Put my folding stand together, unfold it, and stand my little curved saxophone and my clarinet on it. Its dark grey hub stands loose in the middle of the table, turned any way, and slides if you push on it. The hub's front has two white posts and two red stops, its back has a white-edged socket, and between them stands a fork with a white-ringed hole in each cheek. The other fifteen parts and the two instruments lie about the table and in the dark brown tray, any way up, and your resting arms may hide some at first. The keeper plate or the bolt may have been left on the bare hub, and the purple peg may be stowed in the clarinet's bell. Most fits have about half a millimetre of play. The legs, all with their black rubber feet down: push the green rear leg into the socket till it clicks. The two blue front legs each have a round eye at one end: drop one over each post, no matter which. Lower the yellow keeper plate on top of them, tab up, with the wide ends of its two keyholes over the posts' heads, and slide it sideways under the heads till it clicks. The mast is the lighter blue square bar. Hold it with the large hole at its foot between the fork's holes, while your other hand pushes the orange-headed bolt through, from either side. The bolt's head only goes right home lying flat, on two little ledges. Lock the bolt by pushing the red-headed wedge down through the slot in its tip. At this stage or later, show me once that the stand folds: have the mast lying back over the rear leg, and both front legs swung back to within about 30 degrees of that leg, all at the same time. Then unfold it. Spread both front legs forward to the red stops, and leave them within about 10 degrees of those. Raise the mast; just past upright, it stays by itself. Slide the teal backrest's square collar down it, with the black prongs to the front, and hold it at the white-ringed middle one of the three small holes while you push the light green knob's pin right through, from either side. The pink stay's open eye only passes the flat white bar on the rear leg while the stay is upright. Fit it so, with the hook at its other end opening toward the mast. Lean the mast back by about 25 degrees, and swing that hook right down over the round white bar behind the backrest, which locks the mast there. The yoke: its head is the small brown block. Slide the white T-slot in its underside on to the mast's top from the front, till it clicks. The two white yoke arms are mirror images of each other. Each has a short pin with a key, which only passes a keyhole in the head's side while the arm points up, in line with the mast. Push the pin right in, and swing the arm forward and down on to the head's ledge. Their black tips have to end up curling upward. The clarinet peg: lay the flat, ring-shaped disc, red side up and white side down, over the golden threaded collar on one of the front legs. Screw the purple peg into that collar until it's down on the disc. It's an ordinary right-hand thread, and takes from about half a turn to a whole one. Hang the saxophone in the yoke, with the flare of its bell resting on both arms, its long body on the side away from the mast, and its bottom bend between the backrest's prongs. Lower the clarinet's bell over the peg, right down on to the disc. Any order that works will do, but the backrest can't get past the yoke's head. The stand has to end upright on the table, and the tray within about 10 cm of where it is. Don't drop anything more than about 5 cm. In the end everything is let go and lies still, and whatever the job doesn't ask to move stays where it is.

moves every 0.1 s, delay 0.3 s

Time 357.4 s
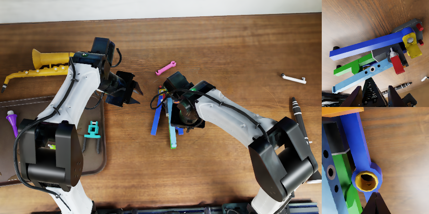C569 R519712315497600506599503489000 L484694330555583500534477591026

R495501502 L471507485513519516500
R497502500 L470509484512519516500
R498501500 L470509483511519516500
L470508483511519517500
L470508483511519517500
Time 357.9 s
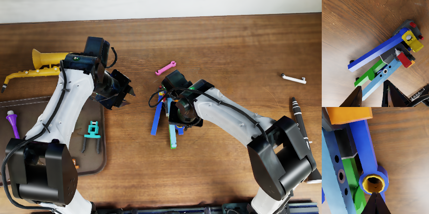C569 R517712316496600507599505488000 L477689327544589509557465574026

L470508483511519517500
L470508484512519517500
L470508485512519517500
L470508485512519517500
L471508485511519517500
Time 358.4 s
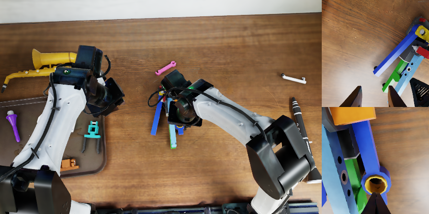C569 R517712316495600507599505488000 L470687321533593516578464552026

L471508485511519517500
L472508485511519517500
L472508485511519517500
L472508485510519517500
L473508485509518517500
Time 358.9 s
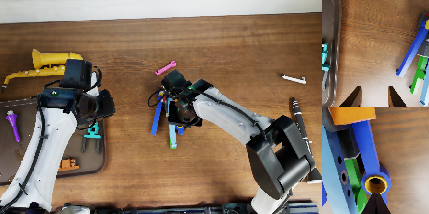C569 R517712316495600507599505488000 L462684316523593529592470526026

L479510489505514514500
L481511490505512512500
L482512492504511511500
L482512490504511511500
L486511493502509510500
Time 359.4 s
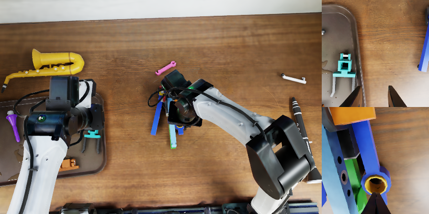C569 R517712316495600507599505488000 L455681311516590540598482502026

L487512493501508509500
L487512493501507508500
L486512492502507508500
L486511493503508508500
L488512494501506507500
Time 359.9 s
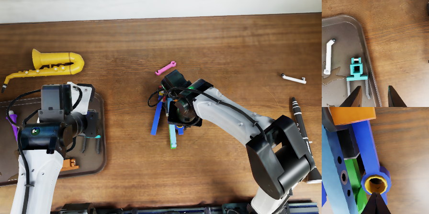C569 R517712316495600507599505488000 L452680309514588546599491489026

L492514496499504505500
L495515497497502503500
L495515497497501502500
L495515497497500502500
L496515497497500501500
